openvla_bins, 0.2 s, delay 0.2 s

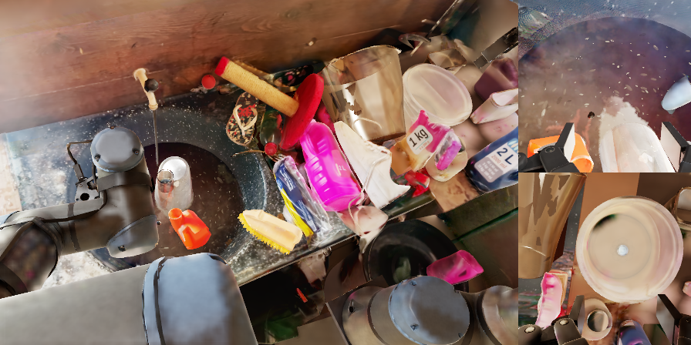R 535 -268 853, -22 30 93, 82 -46 34, 64. L -276 76 844, -19 37 91, -46 -85 25, 77. Camera 982, 21 -46 -86

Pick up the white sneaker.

128 128 128 128 128 128 186 140 117 112 136 140 164 226
